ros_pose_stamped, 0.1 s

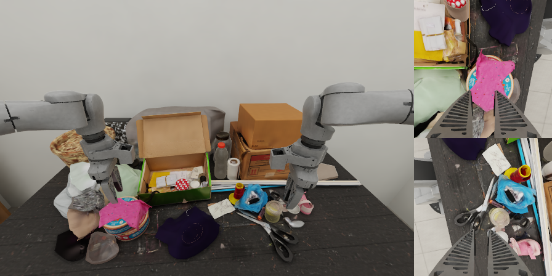R 271 -260 169, 0 0 -100, 98 -18 0, 28. L 309 354 159, 0 0 -100, -99 -14 0, 47. Base. Camera -118 26 649, 86 0 -50, 0 -100 1
right_pose: {position: {x: 0.2710, y: -0.2597, z: 0.1691}, orientation: {x: -0.768, y: -0.641, z: -0.002, w: 0.001}}
right_gripper: {position: 0.0279}
left_pose: {position: {x: 0.3091, y: 0.3542, z: 0.1593}, orientation: {x: 0.756, y: -0.654, z: -0.002, w: 0.000}}
left_gripper: {position: 0.0473}
base: {forward: 0.0000, left: 0.0000, turn_left: 0.000}

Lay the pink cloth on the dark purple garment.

right_gripper: {position: 0.0286}
left_pose: {position: {x: 0.3271, y: 0.3755, z: 0.1354}, orientation: {x: 0.780, y: -0.626, z: -0.007, w: 0.007}}
left_gripper: {position: 0.0364}
base: {forward: -0.0002, left: 0.0001, turn_left: 0.000}
